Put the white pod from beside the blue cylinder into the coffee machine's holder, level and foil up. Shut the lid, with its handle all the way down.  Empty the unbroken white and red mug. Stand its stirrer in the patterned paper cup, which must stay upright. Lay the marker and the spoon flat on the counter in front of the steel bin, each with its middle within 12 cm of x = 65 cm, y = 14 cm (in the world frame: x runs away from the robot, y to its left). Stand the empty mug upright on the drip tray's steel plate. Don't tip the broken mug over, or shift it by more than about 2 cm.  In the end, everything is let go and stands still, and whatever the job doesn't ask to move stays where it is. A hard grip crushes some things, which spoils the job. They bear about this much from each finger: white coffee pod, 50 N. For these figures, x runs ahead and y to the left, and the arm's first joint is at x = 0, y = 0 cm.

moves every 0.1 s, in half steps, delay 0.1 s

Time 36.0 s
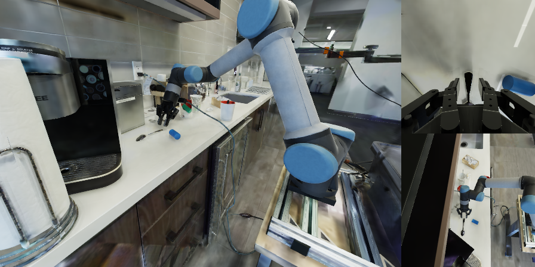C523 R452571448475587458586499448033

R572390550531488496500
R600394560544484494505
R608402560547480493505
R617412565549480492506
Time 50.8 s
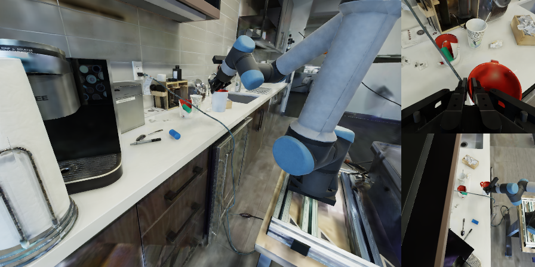C523 R514533471467571562587499548008

R434488359502450501492
R437494358502448501492
R435500357503450499492
R435502357503450499492
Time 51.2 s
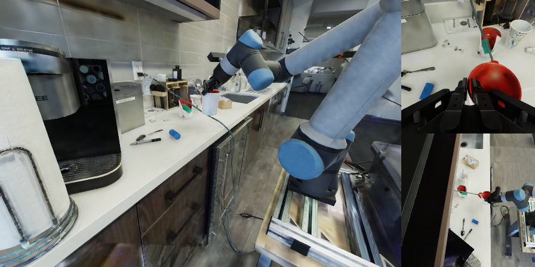C523 R501531445449571549567498574008

R435506355503452499492
R437506356502452501492
R437508356502452501492
R439506357502452501492
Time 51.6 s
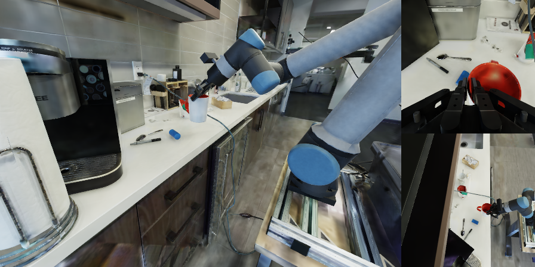C523 R490533419437571532542497591008

R439508357502452501492
R437506356502452501492
R437506358502450501492
R437506358502450501492
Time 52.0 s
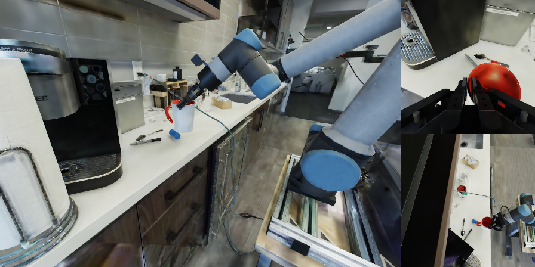C523 R479535393430571511512496599008

R434506359502452501492
R434504359502454501492
R424504370502458501492
R414504380501464503492
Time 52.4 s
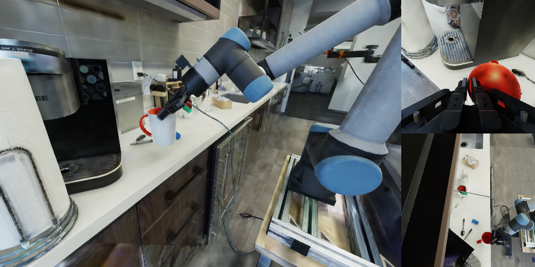C523 R467537367430571491482496598008

R403506401501474503492
R398504414501482503492
R396504439500490500492
R399504451
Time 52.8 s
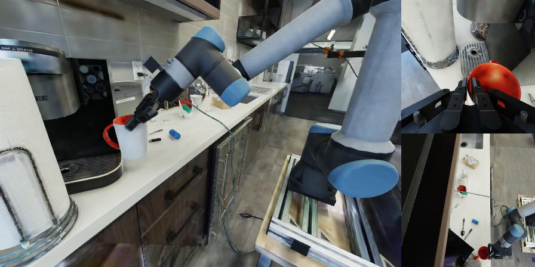C523 R450539350432571480467495594008

R400504459
R402502460
R410504465
R419506470
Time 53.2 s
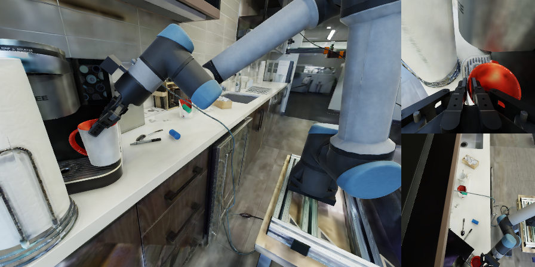C523 R432540342433571479466495594008

R450514481
R472518488
R493512496500500500522
R495502496499500502522
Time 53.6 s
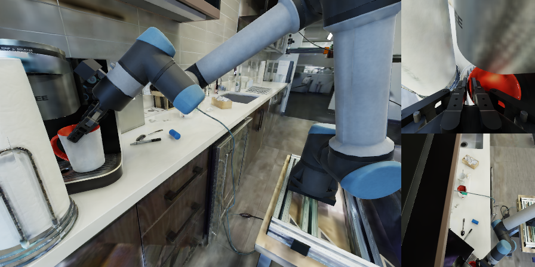C523 R423543339433571479466495594008

R498496499501500503522
R498496499501500503511
hold
hold
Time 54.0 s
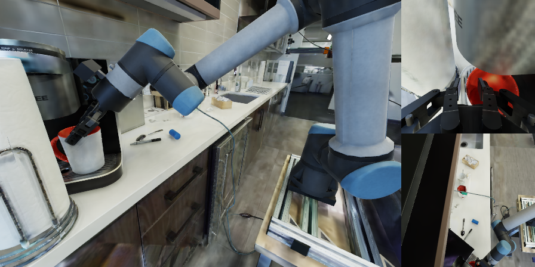C523 R423543339432571479466495594030

hold
R510490501
R518480504
R540456512
R557438519
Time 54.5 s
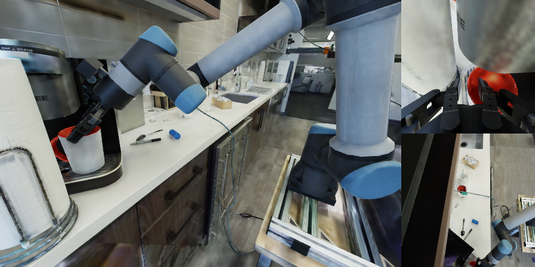C523 R425540339432571479466495594030

R576412526500500500524
R580400525500500500524
R576398524500500500540
R569404521500500500533
